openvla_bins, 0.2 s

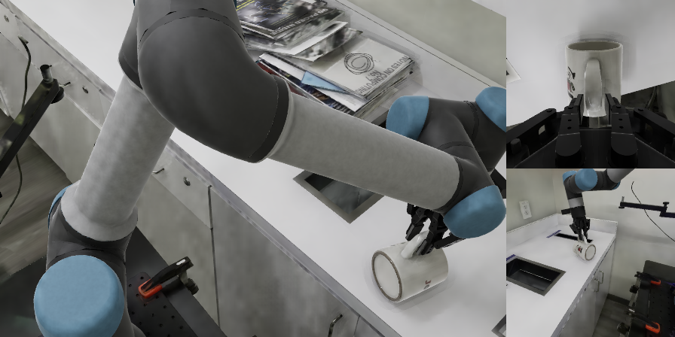R 289 122 1083, -25 73 64, 41 67 -61, 27. Camera 1020, 0 -67 -74

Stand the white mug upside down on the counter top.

127 129 128 143 152 106 79
